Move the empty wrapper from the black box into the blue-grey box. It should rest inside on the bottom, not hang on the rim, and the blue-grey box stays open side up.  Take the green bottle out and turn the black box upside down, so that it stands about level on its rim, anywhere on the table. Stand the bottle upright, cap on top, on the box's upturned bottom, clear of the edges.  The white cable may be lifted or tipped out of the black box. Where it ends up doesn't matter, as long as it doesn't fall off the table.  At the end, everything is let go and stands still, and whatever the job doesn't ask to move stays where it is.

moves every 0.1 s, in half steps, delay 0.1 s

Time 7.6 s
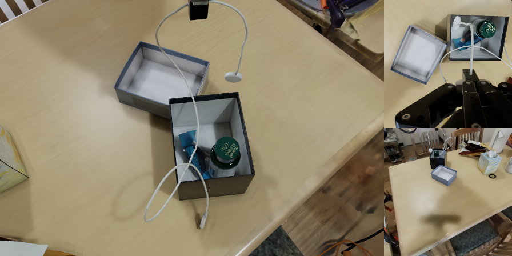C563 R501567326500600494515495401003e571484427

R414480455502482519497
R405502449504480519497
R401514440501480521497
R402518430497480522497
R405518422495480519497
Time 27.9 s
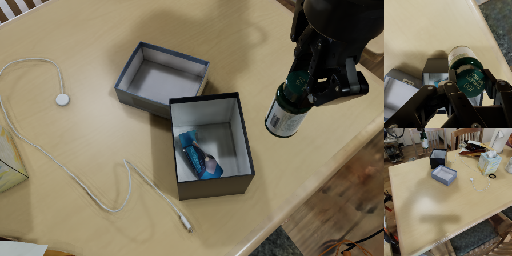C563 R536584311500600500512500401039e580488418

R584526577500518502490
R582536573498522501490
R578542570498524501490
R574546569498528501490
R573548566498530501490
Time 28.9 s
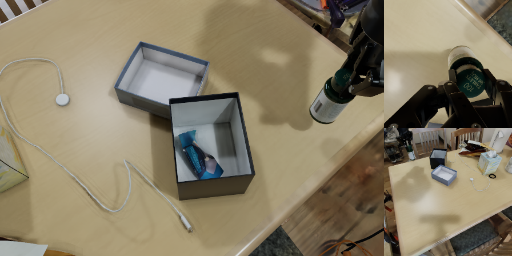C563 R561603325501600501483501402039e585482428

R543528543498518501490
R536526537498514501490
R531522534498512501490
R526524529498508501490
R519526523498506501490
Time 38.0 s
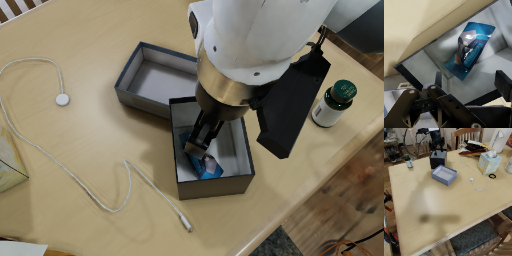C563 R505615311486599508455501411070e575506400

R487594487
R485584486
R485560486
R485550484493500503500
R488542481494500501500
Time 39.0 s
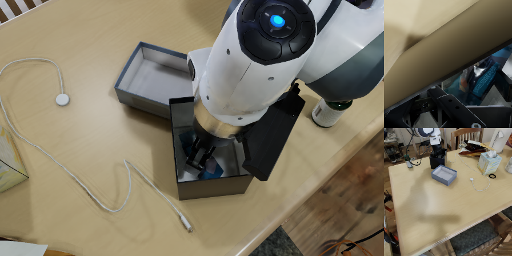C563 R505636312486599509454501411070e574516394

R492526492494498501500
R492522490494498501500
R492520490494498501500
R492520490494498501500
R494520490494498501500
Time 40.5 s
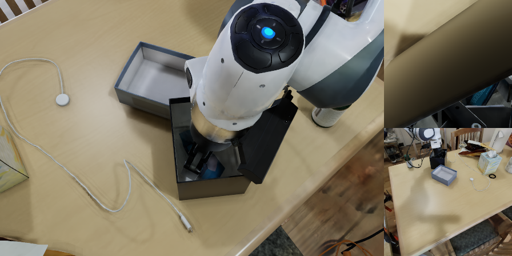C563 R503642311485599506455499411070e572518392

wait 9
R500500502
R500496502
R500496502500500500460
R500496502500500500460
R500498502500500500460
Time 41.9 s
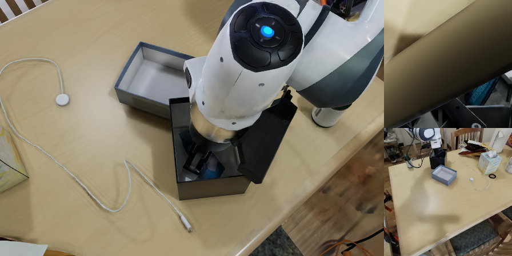C563 R503641311485599506455498411063e572518393

R501502504500500500460
R503504505500500500460
R503504505500500500460
R503504505500500500460
R501504504
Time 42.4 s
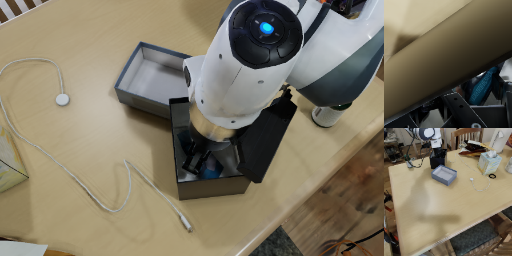C563 R503641311485599505455498411053e572518393

R501504504
R501504504
R501504504
R503490505
R503476505
R503452505
R503430505
R504406507
R505392512
R508386518506500499490
R513386524508500500490
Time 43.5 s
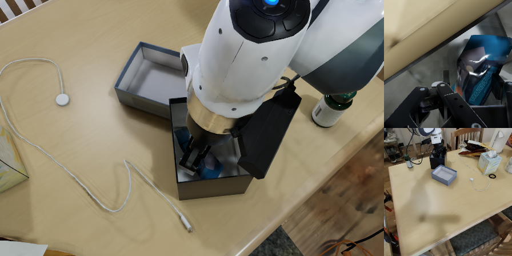C563 R502631308485599502455495411053e572514395

R514388526508500500490
R514390526510502500490
R512392527510502500490
R512394526508502500490
R509420525508504500490
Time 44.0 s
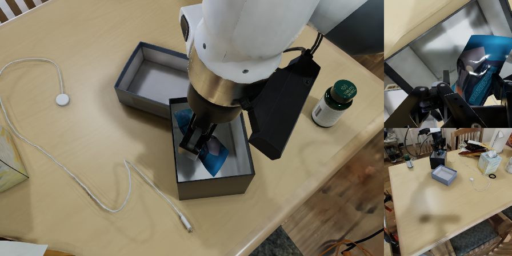C563 R503616308485599502456495410053e573507400

R509444523508504500490
R507466522510504502490
R505478522510504502490
R505482522510504502490
R505482515508504502490
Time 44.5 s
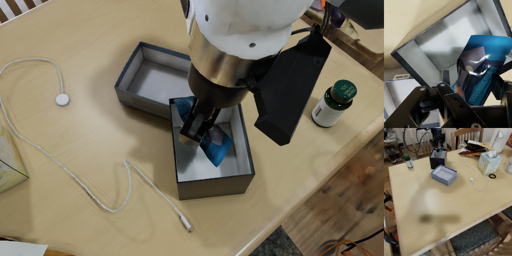C563 R503608310486599503456497410052e574503403

R504484509
R501488502
R500492500
hold
hold
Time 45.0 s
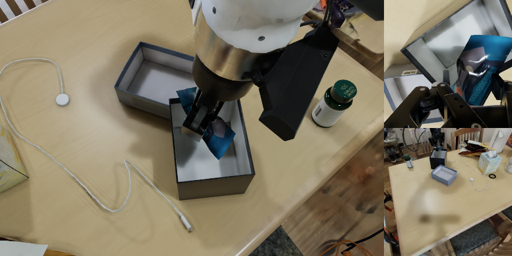C563 R504606311485599506455499411052e575502403

R499502498
R499502496
R499502496
R499502496
R499504498
R499504498
R499504498
R499504498
R488506518500484500490
R475506535500468500490
R465508553498454500490
R460506565496446499490
R465502572494442499490
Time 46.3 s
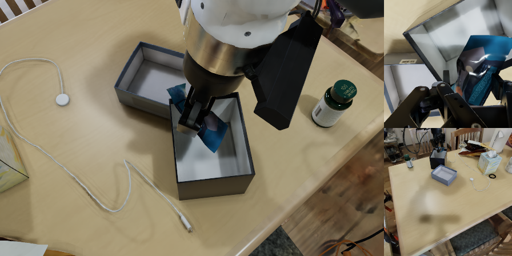C563 R500607315484598507467501406052e574501404

R472498574493440496490
R479496573493440496490
R481496572493440496490
R481496572493440496490
R479496571492440498490
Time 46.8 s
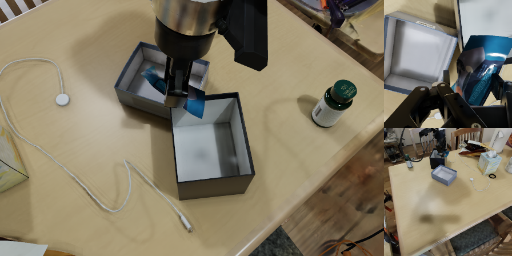C563 R491608327484599502500502400052e570495411

R479496571492440498490
R477498573492440498490
R477504571492440500490
R477510571492440500490
R483532562492446500490
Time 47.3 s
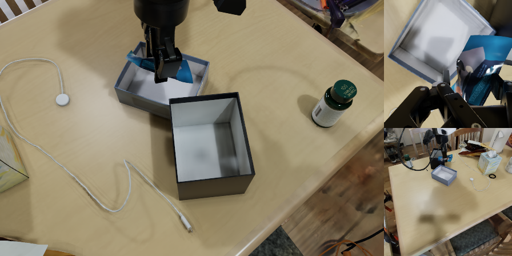C563 R484609339486599497534502406052e565491418

R488552553492454498490
R498572533492468500490
R502584517492480500490
R503594505491490502490
R500594498493494503490
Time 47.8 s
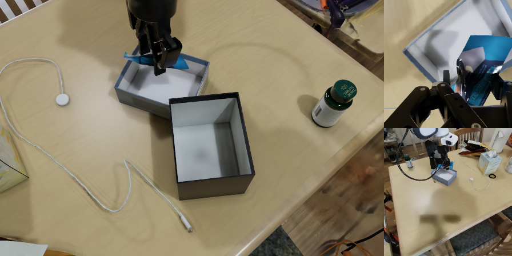C563 R482619347489599493554500416052e561491420

R496576499493496503490
R492564500493498504490
R490552498493498504490
R488542497493498504490
R488536497493498503490
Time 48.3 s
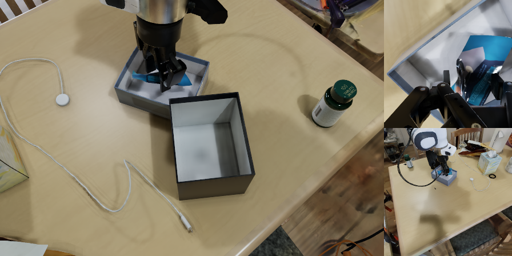C563 R483632348490599493556500417052e558496415

R488530497493498503490
R486526497493498504490
R485524494493500504490
R487524495493500504490
R487524495495500505490
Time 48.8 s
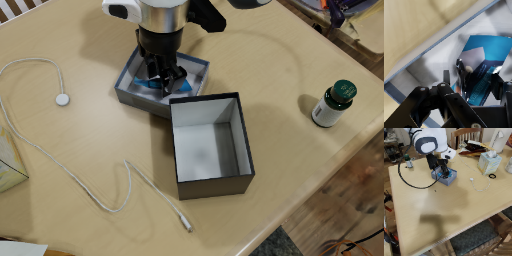C563 R483637348490599493556499417052e556498413

R487522495495498505490
R487516495495498505490
R487510495493498504490
R487506495493500504514
R486504497493500504513
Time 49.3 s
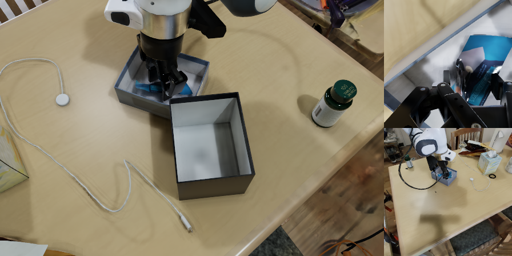C563 R483640348490599493556500417052e555500411

R486502497493500504513
R486504497493498504509
R490504500
R495504503
R499502504
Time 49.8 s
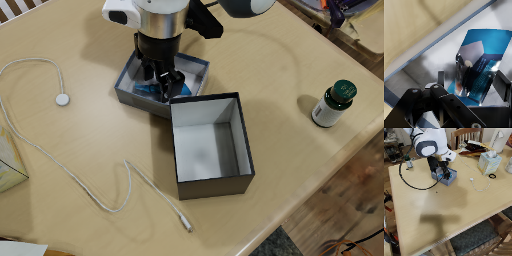C563 R482640347488599490556498417065e555500411

R503500503
R505498503
R505498503
R503498503
R503496503
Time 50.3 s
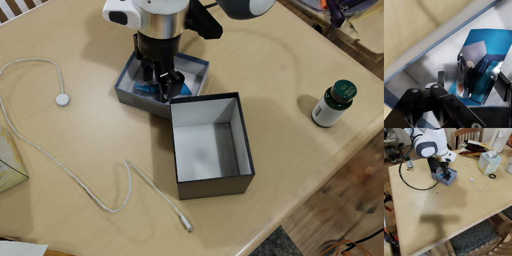C563 R481641347488599489556498417065e554501411

R502496500
R502496500
R502496500
R502496500
R502496500
R502496500
R502496500
R502496500
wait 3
R502472500
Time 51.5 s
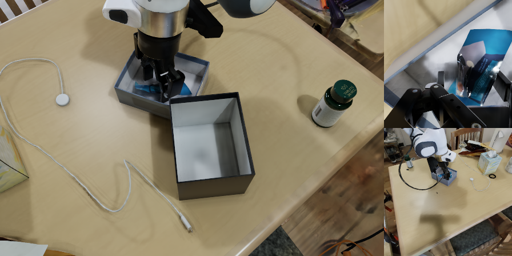C563 R481640347488599489556498417065e555500411

R502444500
R502418500
R505402505
R510400500495488495494
R514404493488478491494
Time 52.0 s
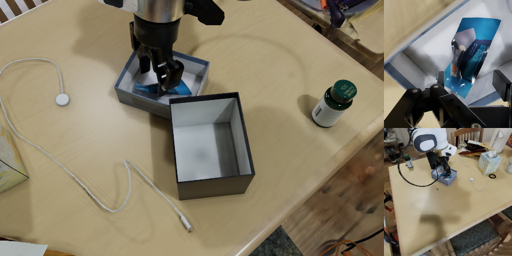C563 R481630345487598486557496418065e557496415

R517422488480468489487
R517436481473464485492
R518448477471460485487
R517456473469458484493
R518458469468458486488
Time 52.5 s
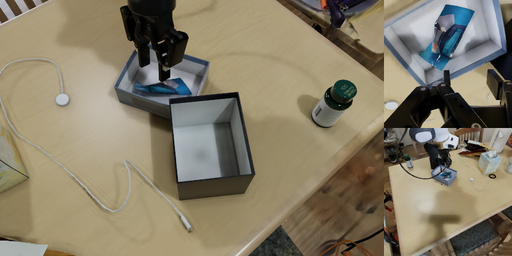C563 R483616341496595470571481433048e556489425

R517456463466456486494
R514458458465458492490
R509460453462458495495
R508470450460460503492
R508476450459462507500
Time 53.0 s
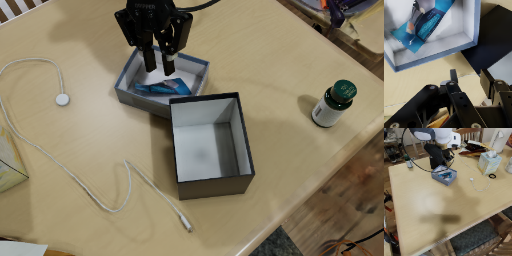C563 R486609336509588453584467456035e553487431

R508484450460466513500
R505490452459468517500
R505500454458472521500
R504508456458474523500
R503514460459476525500
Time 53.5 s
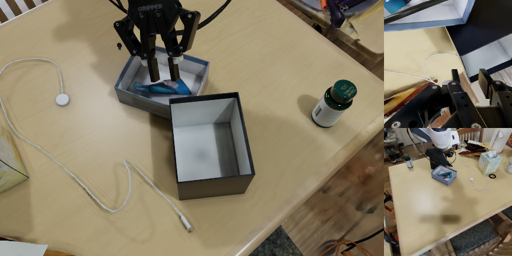C563 R489605328512572432594470485031e551488432

R501516459459478527500
R501514461461480526500
R499514463464482522500
R498512467467484519500
R495510468469486517500
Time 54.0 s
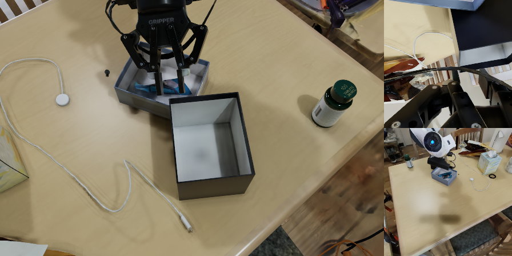C563 R492606322510557419599486502031e547490432

R495508468472486516500
R495506468472488516500
R493506470474490512500
R491506475480492508500
R488506481487496501500
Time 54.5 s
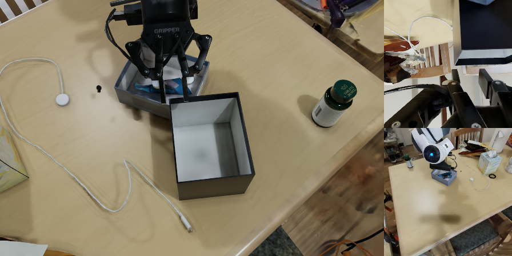C563 R493607319510547412599499511031e545492431

R485504484490498500500
R485500484492498498500
R488500483492498498500
R487500485493498496500
R487504487495500497500
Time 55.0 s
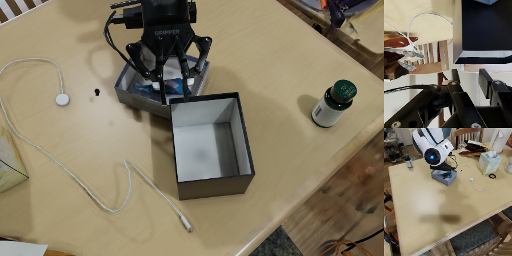C563 R493607318511544411599501512031e543493431

R488506491
R494506492
R499504496
hold
R504498501
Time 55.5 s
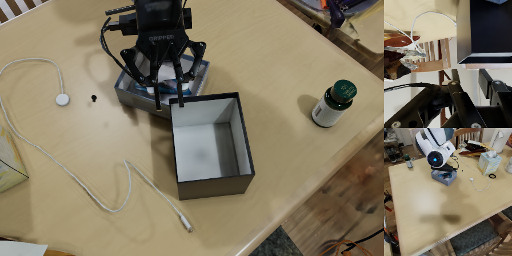C563 R491608317511542410599499512031e541494430

R501496502
R501496502
R501496502
R501496502
R501496502
R501496502
R501498502
R501508502
R501518502
R501524502
R501526502
R501530502
R501532502
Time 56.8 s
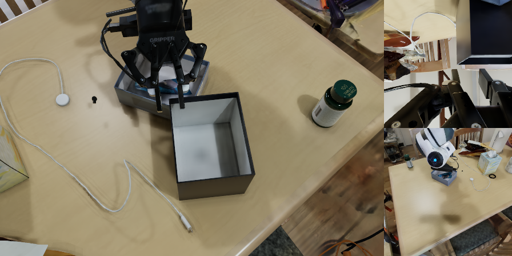C563 R491609317512542410599500513031e541495429

R500534502
R500536502
R498534500
R498528500
R497520497
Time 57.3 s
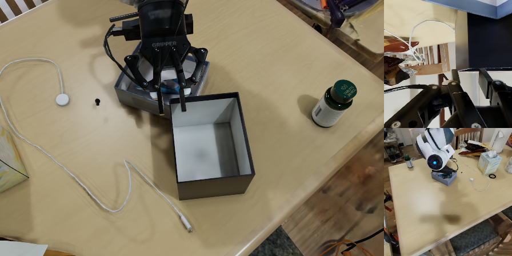C563 R492612317512543410599500513031e540496429

R497514497
R495512495
R495512495
R497512495
R497510495498500500468
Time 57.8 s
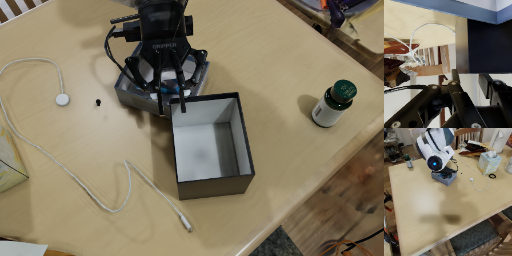C563 R492613317511543410599500512031e539497428

R499506496500500500468
R499502498500500500470
R500498498500500500480
R500496500500500500489
hold
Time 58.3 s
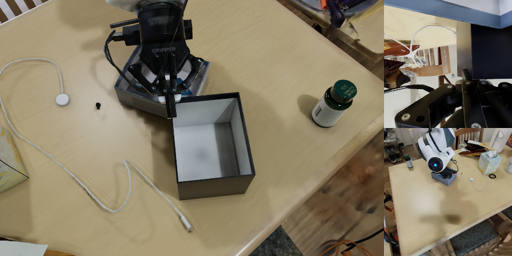C563 R491615317511542410599500512003e538498427

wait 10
R501474496
R502452492
R518436492501502494497
R536428494503504488497
R563444504505508479497
R582462517508510473497
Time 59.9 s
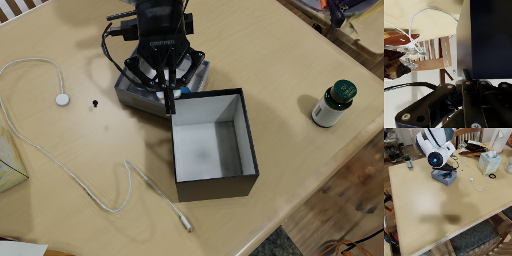C563 R492607314511540409599497511003e542495429

R592478528509514469497
R593486532509516469497
R591488534511518470497
R589486533511518470497
R563488529512520460497
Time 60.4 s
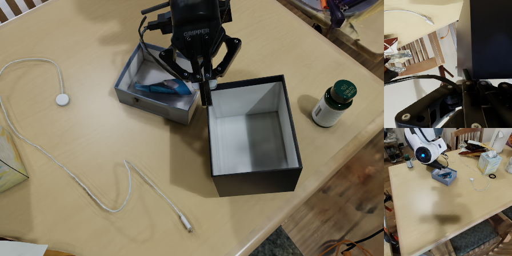C563 R507603316513540409598479504003e549489431

R540490524513524452497
R518494521515536429497
R507498516517544411497
R505500512518550397497
R505502512519552392497
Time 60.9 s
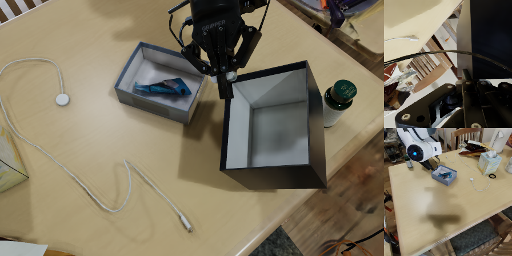C563 R513601317512540409585449489003e553486433

R504500511520552390497
R502500511520554390497
R502500511520554390497
R502500511520554390497
R502500511518554387497
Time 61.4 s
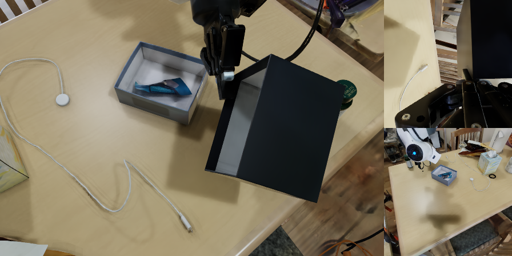C563 R513601318512541409518409462003e553486434

R502500511518554387497
R502500511518554387497
R504502511520554388497
R504502511520554388497
R504502509520554388497
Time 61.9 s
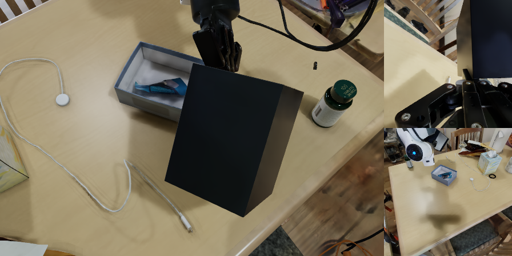C563 R513601318512540409444427460003e553486434

R504500509517548401497
R504500511515540417497
R526514512508528438497
R550528516501520453497
R572542517494514464497
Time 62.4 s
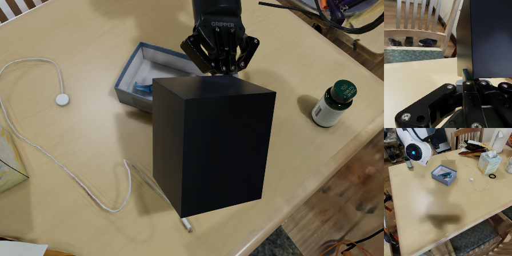C563 R514602318512540409408471475003e553486434

R585548516489512467497
R587552512487510468497
R586554510484508472497
R585554508484508474497
R580552509485506476497
